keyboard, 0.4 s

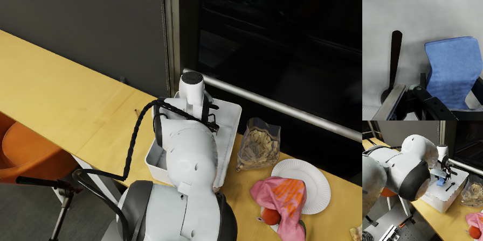R 35 861 567, 1 100 7, -98 -1 20, 63. Camera 918, -1 81 58, 100 1 0

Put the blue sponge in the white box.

> a1 f13 w1 x41
